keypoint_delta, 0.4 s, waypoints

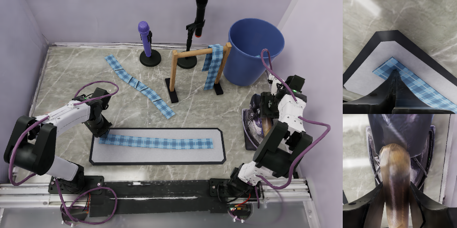R 442 875 499, 3 89 45, 100 -1 -4, 37. L -232 955 425, -10 98 14, 73 -3 68, 0. Camera 980, 5 87 49, 100 -6 0

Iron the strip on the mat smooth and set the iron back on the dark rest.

R498506495531505488458507490 L499506497494501493495499493
